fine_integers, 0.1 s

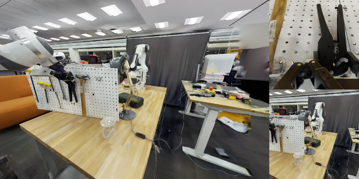R 558 297 294, 53 12 -84, -28 96 -4, 54. Camera 244 -422 451, 83 46 -30, 49 -87 2
55828,29654,29403,-3839,25347,554,5417

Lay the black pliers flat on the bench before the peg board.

55988,29637,29206,-3826,25372,529,1387
